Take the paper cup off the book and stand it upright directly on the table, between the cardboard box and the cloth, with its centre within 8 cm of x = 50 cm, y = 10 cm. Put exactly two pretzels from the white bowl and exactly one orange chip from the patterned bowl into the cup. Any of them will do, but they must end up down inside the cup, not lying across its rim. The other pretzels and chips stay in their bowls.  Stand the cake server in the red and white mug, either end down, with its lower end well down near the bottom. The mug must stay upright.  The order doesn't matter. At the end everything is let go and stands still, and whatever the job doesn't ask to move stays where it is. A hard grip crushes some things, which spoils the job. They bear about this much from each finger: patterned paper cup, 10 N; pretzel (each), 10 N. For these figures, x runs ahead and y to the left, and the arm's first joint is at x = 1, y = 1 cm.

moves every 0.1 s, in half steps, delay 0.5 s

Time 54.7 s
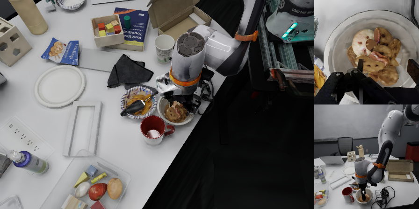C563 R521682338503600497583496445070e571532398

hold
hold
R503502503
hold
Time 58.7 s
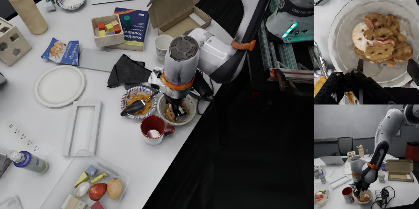C563 R514680336500600500538500408070e574532392

R516500513498494494486
R531502524497488487486
R545506535494484481490
R554506539492482478500
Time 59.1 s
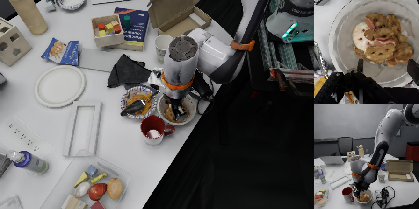C563 R514680336500600500539500408070e574533392

R544504531493486482500
R535510520495490488500
R529516510496494493500
R525516502496496495500
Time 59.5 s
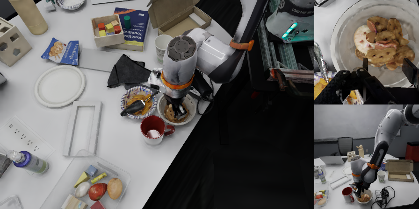C563 R515681338503600501542499409057e573533393

R521520498
R516520497
R510520497
R507516496
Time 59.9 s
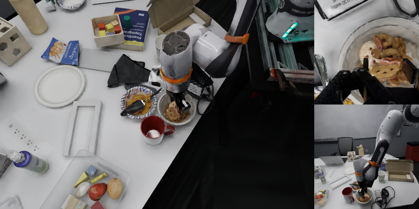C563 R520683343511599500548494413057e571533397

R503516495
R501516492
R499518493
R498518491
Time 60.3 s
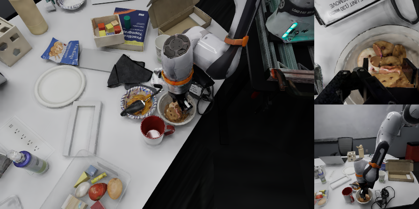C563 R523686343514599500550493413057e570534397

R496514493
R494510492
R494506492
R492504494
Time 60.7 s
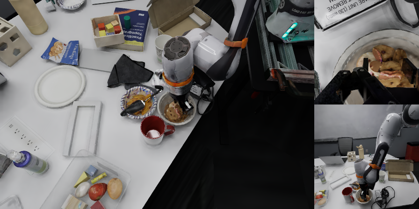C563 R524688344515599500550493413057e570535397

R492504494
R492504494
R496504495
hold
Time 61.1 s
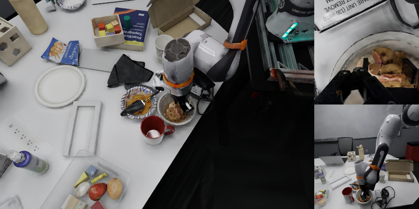C563 R524689343515599500549493413057e569536397

hold
hold
hold
hold
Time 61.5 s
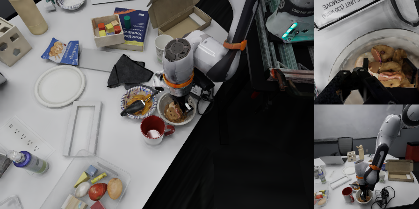C563 R523689342514599499549492413057e569536397

R503498500
R504498499
R503498500
R504498502
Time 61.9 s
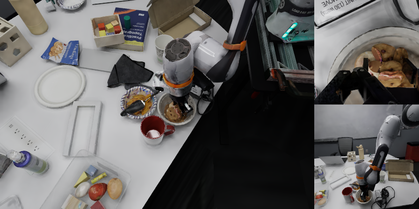C563 R523690343513599498550492414057e569537397

hold
hold
hold
hold
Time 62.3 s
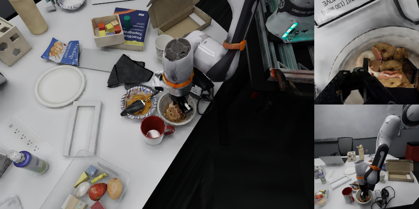C563 R523690343513599498550492414057e569537397

hold
R500500500497502497500
R500500500493502495500
R500502500493502495500
R500502500493500495500
R502504499
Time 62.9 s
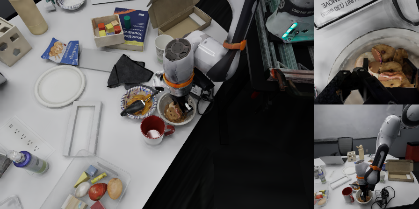C563 R523690343513599498549492413057e568537397

R502506496
R502506496
R502506496
R502506496
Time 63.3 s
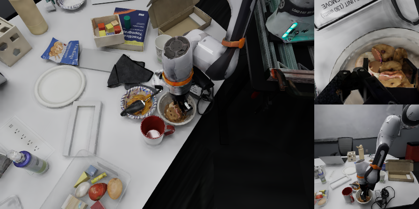C563 R523689343514599496548490413057e568537399

R499504496
R497502497
R495502497
R495500497
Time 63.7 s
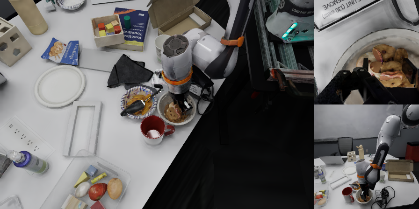C563 R523689343515599495548489413057e567537400

R495500497
hold
hold
hold
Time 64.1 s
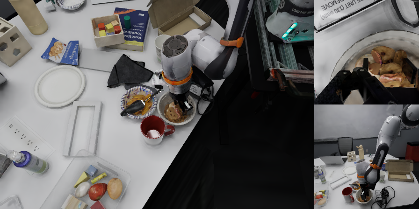C563 R524690343516599495549487414057e567537400

hold
hold
hold
R501502502504500502500
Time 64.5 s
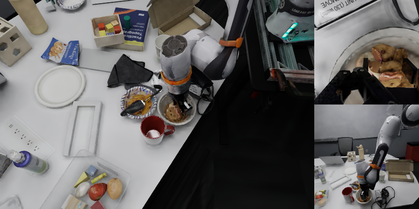C563 R523690343515599494549487414057e567537400

R501504502505500503500
R501504502505500503500
R501504502505500503500
R498502504505500503500
R497502505505500503500
R497502505505502503493
R497502505504500502493
R500502506504500502495
R502504506
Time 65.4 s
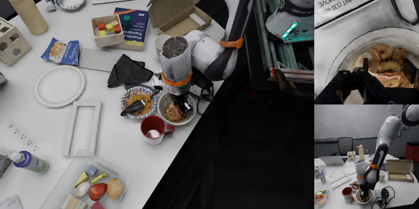C563 R524690342516599494549487414057e567538399

R502504506
R502504506
R502504506
R502504506
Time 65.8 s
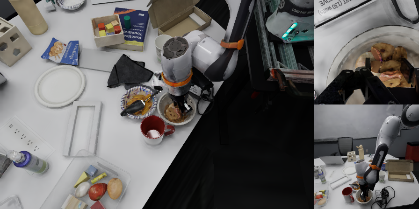C563 R523690342515599495549489413050e568537398

R502504506
R502504506
R502504506
R502504506
R502504506
R502504506
R502504506
R502504506
R502504506
R502504506
R504496507
R506490508
R511482509
R516474513
R516456513503502503500
R514438514504502507500
R512420511505504512500
R509410511504504515500
R510428512505504512500
R513450515504502507500
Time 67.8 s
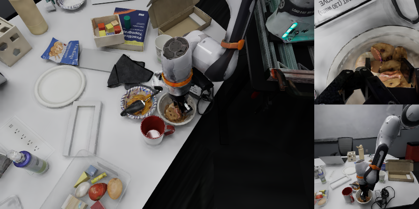C563 R523689342514599496549489413050e569536398

R514472520
R513486518
R510490518
R509490514
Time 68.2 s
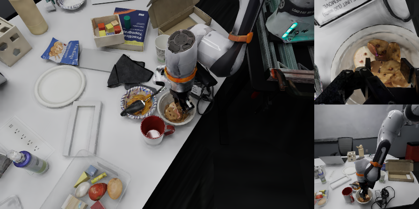C563 R523682341510599496547492412050e572531398

R506488510
R505488506
R503492503
R501496502
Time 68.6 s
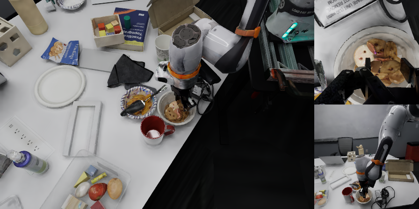C563 R524678342509600497547494412050e575527398

hold
hold
R499504498
R497504500
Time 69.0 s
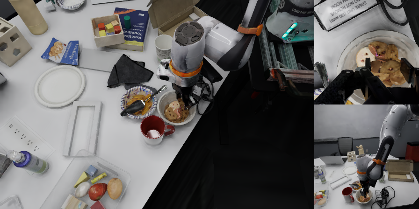C563 R524677343508600498547495412050e576526399

R497504500
R497504500
R499504498
R497504497
R497504497
R497504497
R497504497
R497504497
R497504497
R497502497
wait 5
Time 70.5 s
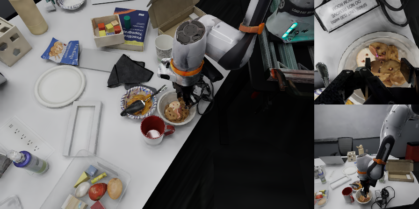C563 R525677344508600498547495412050e576525399

hold
hold
R503472503
R501442504
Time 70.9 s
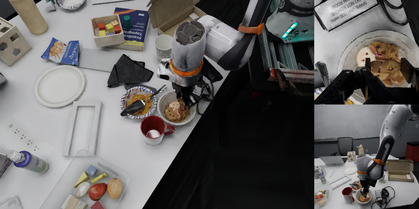C563 R524677343507600498547494412050e576525399

R496430532501502502500
R492426562503504503500
R498432581
R503444597504504502500
R508452603
R509456600503504500500
R507460601504504502500
R504460601
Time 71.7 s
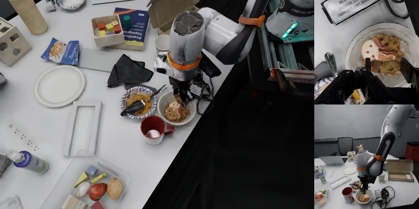C563 R520670346505600497545495411050e578522402

R502462598503504503500
R500466599
R499470601500504503500
R499474598
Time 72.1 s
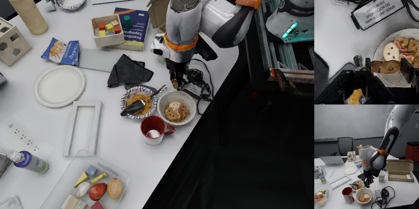C563 R517665359503600499543497410050e581517408

R498478596498502504500
R498484596
R498486593
R498490591
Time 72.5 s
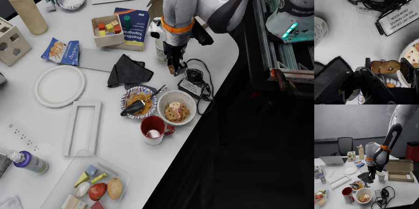C563 R514662375502600501540500409050e584513413

R497492584
R498492572
R501494557
R504494541
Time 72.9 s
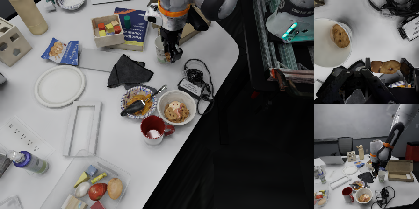C563 R512661388501600501539500408050e585512418

R506494532
R506494526
R505496525
R505496522
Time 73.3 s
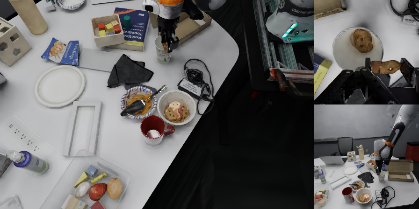C563 R510662401501600501539501408050e584511422

R505496522
R504498520
R504498520
R504498517
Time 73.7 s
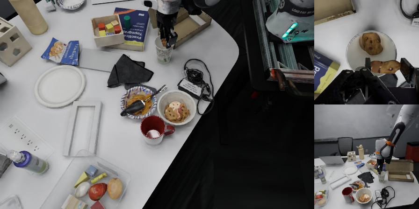C563 R509662406501600501539501408050e584511424

R506498510
R507498505
R507498502
R506498500
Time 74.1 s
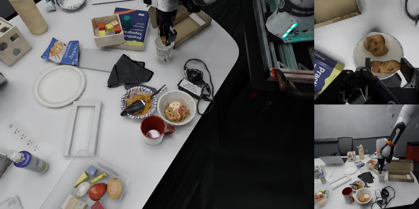C563 R508662409501600501539501408050e584511425

R506498500
R507498502
R507496502
R506496500
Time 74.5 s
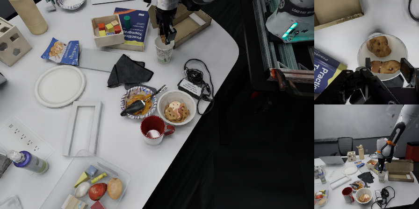C563 R508662411501600501539501408050e584511425

R503494500
R502494499
R500492500
R502494499
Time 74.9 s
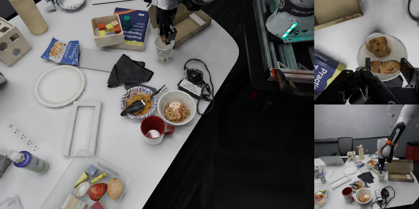C563 R509662411501600500539499408050e584511425

R502496499
hold
hold
hold
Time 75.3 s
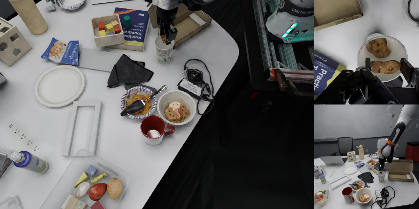C563 R509662411500600500540499408050e585511425

hold
hold
hold
R500512503
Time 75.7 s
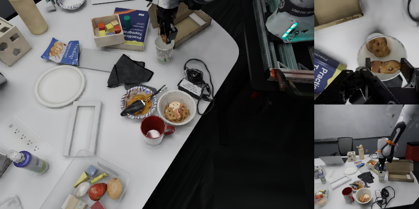C563 R509661411500600500540500408050e585511425

R500524503
R500534503
R497544500
R493538498
R490530498
R487522498
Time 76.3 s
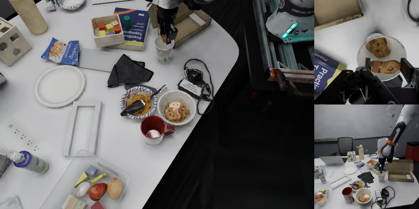C563 R509661411500600500540500408050e585511425

R486516499
R485514497500500503507
R486512499500500503507
R489510499501500502505
